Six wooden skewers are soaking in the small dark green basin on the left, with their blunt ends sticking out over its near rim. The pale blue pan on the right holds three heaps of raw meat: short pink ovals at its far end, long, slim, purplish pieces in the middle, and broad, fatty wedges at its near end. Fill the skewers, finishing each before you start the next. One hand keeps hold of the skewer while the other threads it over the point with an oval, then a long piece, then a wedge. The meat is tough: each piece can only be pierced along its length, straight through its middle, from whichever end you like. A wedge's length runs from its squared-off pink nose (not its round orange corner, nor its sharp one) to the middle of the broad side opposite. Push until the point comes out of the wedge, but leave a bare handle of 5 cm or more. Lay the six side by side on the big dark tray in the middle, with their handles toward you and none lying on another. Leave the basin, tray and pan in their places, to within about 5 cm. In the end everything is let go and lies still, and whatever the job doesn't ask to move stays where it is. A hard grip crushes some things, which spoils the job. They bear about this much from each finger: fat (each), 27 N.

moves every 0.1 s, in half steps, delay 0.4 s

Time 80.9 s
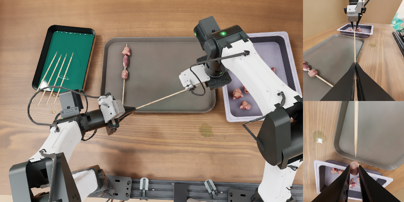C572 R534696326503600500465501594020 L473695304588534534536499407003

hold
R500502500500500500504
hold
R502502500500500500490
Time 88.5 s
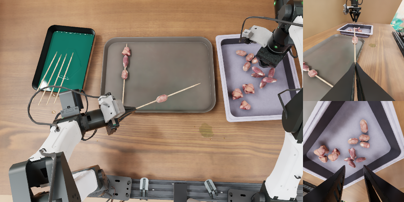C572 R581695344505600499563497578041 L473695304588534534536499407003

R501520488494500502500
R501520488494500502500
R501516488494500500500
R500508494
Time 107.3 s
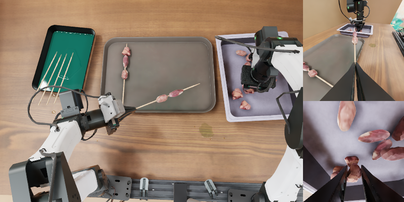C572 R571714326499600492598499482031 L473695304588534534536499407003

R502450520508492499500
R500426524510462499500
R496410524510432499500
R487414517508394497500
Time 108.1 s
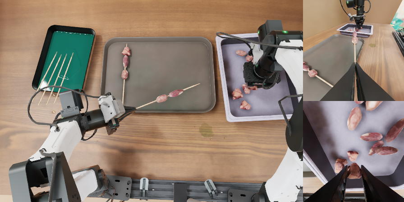C572 R571705327500600492600500500031 L473695304588534534536499407003

R429466505502344496500
R421466506504346496500
R417464508506346496500
R409462509506362498500
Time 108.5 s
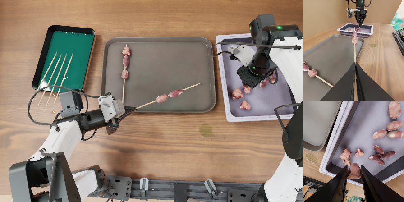C572 R565698326504600493576501565031 L473695304588534534536499407003

R405464511508374499500
R411470511508414499500
R421480506506450498500
R437486507504476498500
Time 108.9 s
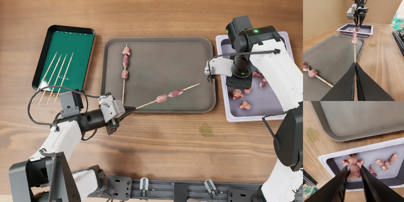C572 R552696325507600497511502599031 L473695304588534534536499407003

R450494504500490498500
R467504506498494496500
R480512504
R488514503496500496500
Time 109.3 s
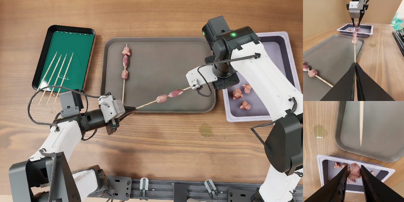C572 R539692326505600504468498595031 L473695304588534534536499407003

R490512503
R492512503
R492512503
R494510504
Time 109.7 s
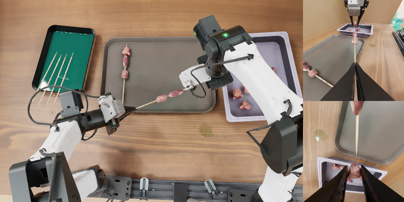C572 R534691326505600505464497593031 L473695304588534534536499407003

R496506502
hold
hold
hold
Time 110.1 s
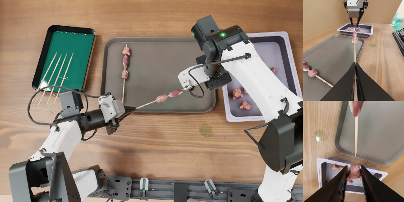C572 R533692326506600504464498593031 L473695304588534534536499407003

hold
hold
R498502500
R498504500
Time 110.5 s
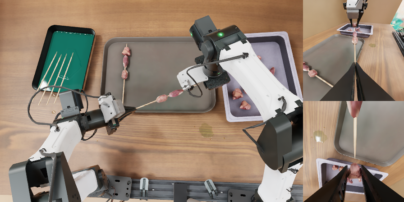C572 R533692326507600504465499594031 L473695304588534534536499407003

R496504500
R494504500
R492504497
R490504497
R490502497
R490504497
R488504497
R479502492500504504500
R471502490498504506500
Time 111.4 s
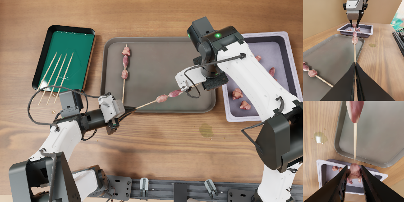C572 R532693326507600504464499593031 L473695304588534534536499407003

R459502487497506508500
R449500484497506510500
R451500480497504508500
R457500483497502508500
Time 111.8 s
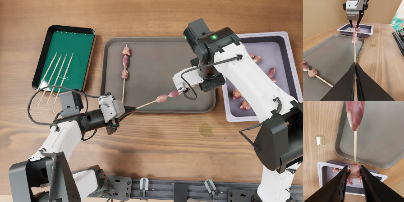C572 R529693325507600504465499593031 L473695304588534534536499407003

R469500488496502506500
R477502490496502506500
R483502493498502506500
R484500493498500506500
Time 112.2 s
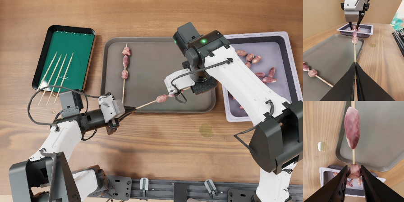C572 R523693323506600504465498594031 L473695304588534534536499407003

R486500493498500506500
R488500495498500506500
R490500495498500506500
R490500497498500506500
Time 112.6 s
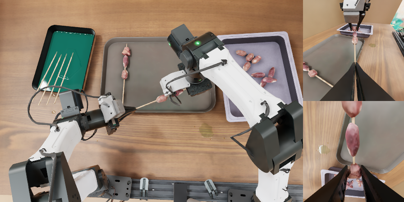C572 R520693322506600504466499594031 L473695304588534534536499407003

R490500495498500506500
R490500495498500506500
R492500497
R494500498
hold
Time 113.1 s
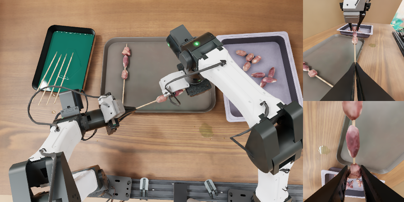C572 R520693321505600503466499594031 L473695304588534534536499407003

hold
hold
hold
hold
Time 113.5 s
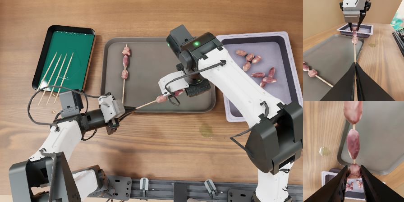C572 R519693321504600502466499594031 L473695304588534534536499407003

R502500500500500500522
R502500500500500500522
R502500500500500500512
hold
hold
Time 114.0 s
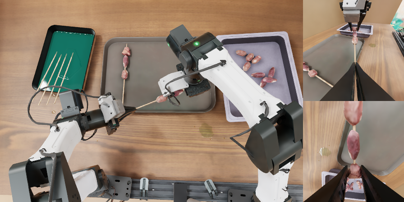C572 R519693321503600502466499594035 L473695304588534534536499407003

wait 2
R502498502
R508482503
R514464507
R544458531504510504500
R572460558506522506500
R612482583506538506500 L500502498492496497498
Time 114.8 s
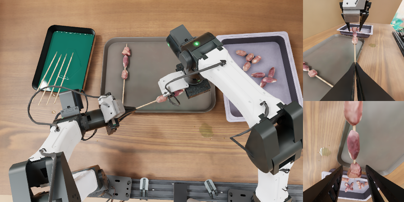C572 R519693321503600502466499594052 L473695304588534534536499407003

R627500602507548509500 L500504498486494497498
R630524606505550508500 L500504506480480498498
R630534608505550508500 L497504514478466500498
R628530610507548509500 L494500526476448500498
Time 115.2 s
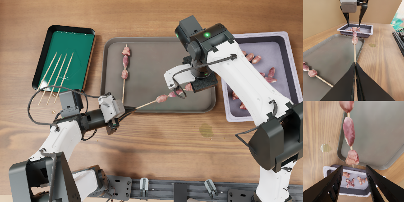C572 R525687325502600503473498596052 L473695304588534534536499407003

R628526612509548509500 L489500535472434500498
R619528599510544507500 L483498545472418498498
R612532585506540506500 L476498554476406498498
R572542550502526504500 L467498560480400496498
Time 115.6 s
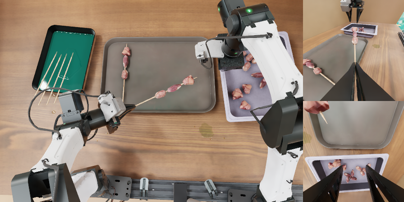C572 R548690343499600506500494600052 L473694306584535542545501411003

R540548529502514504500 L459502561484396497498
R515534509500506502500 L452510557488394499498
R504528498 L446514550492392499498
R504522494496504502500 L445526542494394502498
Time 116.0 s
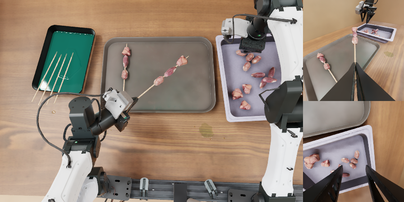C572 R567695359498599512524489597052 L476690311567538564569500427003

R504520496 L445532536496398502498
R504520494494504502500 L452536530498412504498
R506514494 L464530529504428502498
R506512496 L474526528508452499498
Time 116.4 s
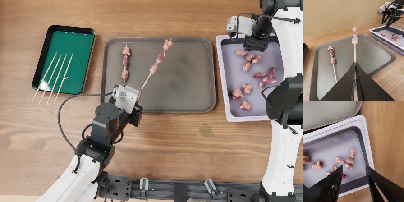C572 R570698362498599514527487595052 L478691316539543581591497458003

R504510498 L480536521508470499498
R502506498 L483534513508482501498
L482540503504488504498
L480532496502488504498
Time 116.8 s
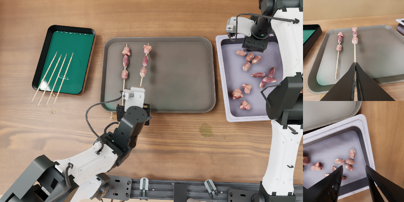C572 R570699362497599513528488595052 L476704318509552585599501489003

L480524496502490504498
L482510499504490502498
L482506497502490504498
L482502497502490504498
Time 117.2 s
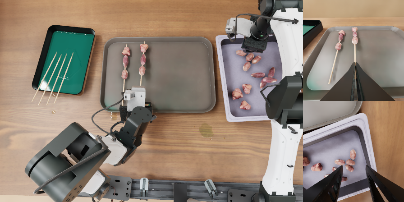C572 R570700362497599512528489595052 L476710321505549587600499495003

L482500499502490504498
L482500499502490504498
L482500499504490504498
L484500499502492504498
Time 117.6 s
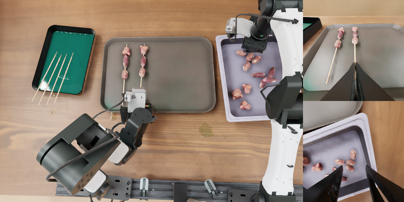C572 R570700362497599512528489595052 L476712321505549587600498495003

L486500497502494502498
L492498499
L494498500
hold
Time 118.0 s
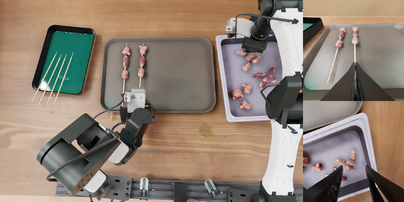C572 R570700362497599512528489595052 L475712321503549587600499497003

hold
L500498500500500500518
L502498502500500500518
L502498502500500500513
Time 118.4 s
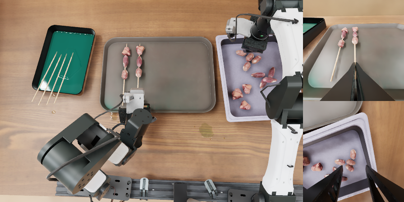C572 R570700362497599512528489595052 L474712320501549587600500499003

L504498500
L504498500
L504498502
L506494504502502498500
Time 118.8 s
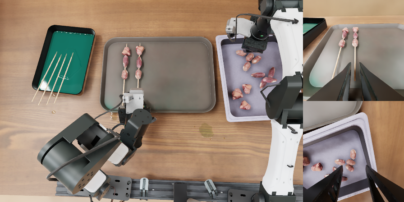C572 R570700362497599512528489595052 L474712320500548588600500500019

L506490504502502496500
L512472505504504496500
L516452505504506496500
L499426512502514496500
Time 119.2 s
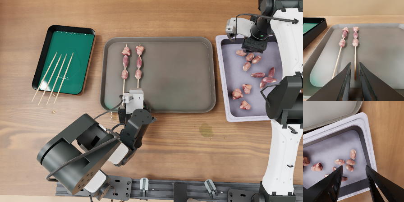C572 R570700362497599512528489595052 L473712320500549587600501500019

L486402521502522496500
L447398534504528496500
L421408540506534498500
L397434530506538502500
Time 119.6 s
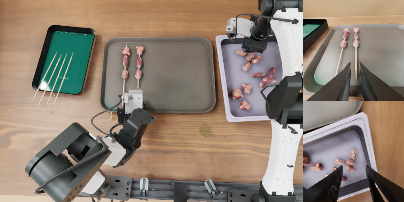C572 R570700362497599512528489595052 L473709319500550587600501499019

L394450520504542506500
L391464506505544508500
L390468498509546509500
L387488479509544509500
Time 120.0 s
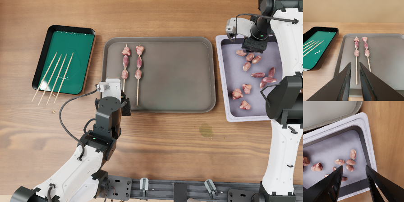C572 R570700362497599512528489595052 L455696323500550586600499501019

L386502467507542509500
L408508467510536507500
L424506476512528507500
L454504495512522507500
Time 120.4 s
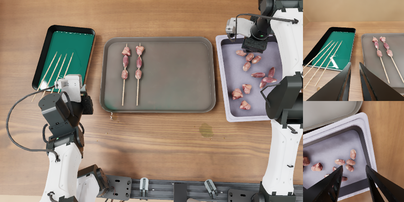C572 R570700362497599512528489595052 L427694322501554584600500499019

L469506506510516505500
L487500511510514503500
L489492511510510503500
L493486512510508503500
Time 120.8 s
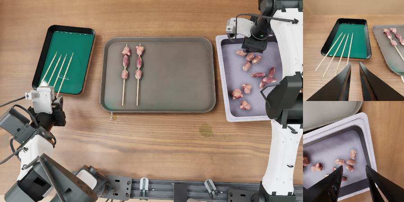C572 R570700362497599512528489595052 L408700315507557582600497493019

L493484512510508503500
L495484512510508501500
L495486512508506501500
L495486512508506501500
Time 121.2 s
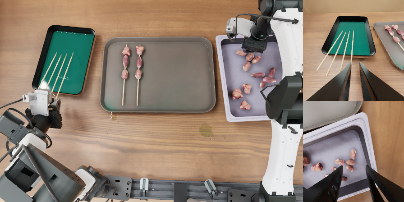C572 R570700362497599512528489595052 L406702314509557581600498490019

L497488508506506500500
L500492504504504500500
L502496502
hold
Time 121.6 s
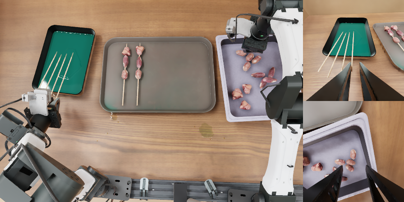C572 R570700362497599512528489595052 L406702315510556582599499489019

hold
hold
R502500500500500498495 L500502500
R504502500500500498495 L500504500
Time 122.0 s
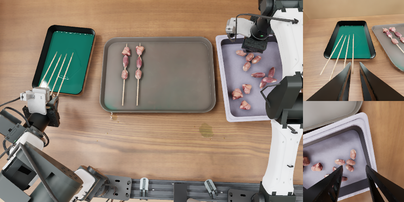C572 R570700362497599512528489595052 L406700316511554584599499487019

R502512498499502492493 L500506502
R502520496497504486493 L500508504
R500538496495506482494 L499510508500498500500
R496554494494506477500 L501514510
R488566495493502481500 L503520510
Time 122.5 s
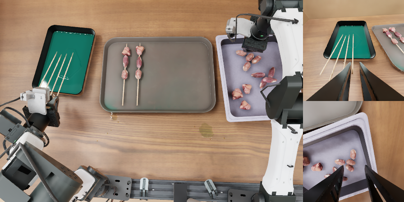C572 R570700362497599512528489595047 L406700316512554583599499487019

R486574495493500487500 L507528509494498494500
R492564495495500492500 L508534505494498494500
R498552494494500494500 L508536503494496496500
R496538496 L510532501496496496500
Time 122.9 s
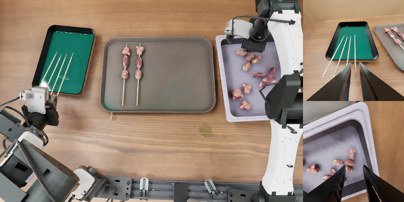C572 R571704362503599512530487594040 L404701317510552585599502487019

R496532496 L514534495494498494500
R496526494 L517532491492498493500
R496522494 L517526491494498494500
R496518494 L515520491494498496500
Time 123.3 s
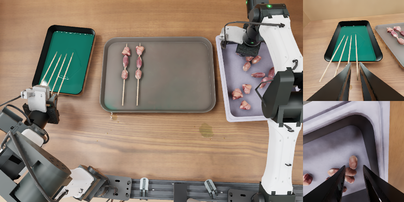C572 R570713363505599511530488595040 L403703320510551585599503487019

R496516494 L517520491494498494500
R496512496 L517520491494498494500
R496512494 L517520491492498493500
R496510494 L513516493494498496500
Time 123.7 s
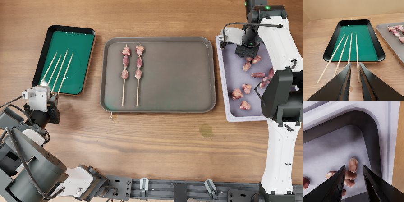C572 R570715363505599510530488595040 L403705320510551585599502487019

R494506496 L506508496
R494500500 L504506496
hold
hold
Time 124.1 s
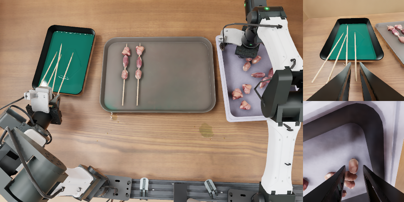C572 R571716363507599510530489595040 L404707319510553584599500488019

hold
hold
hold
hold
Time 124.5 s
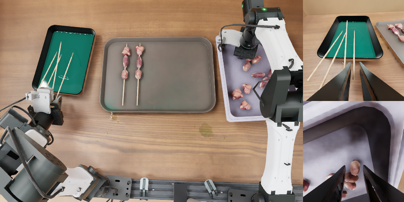C572 R570717362508599509529489595040 L405708319510554584599499488019

R500500500502500500473 L500498500500500500480
R500500500502500500473 L500498500500500500480
R500498498500500500487 L500498500500500500495
R500496496500500502491
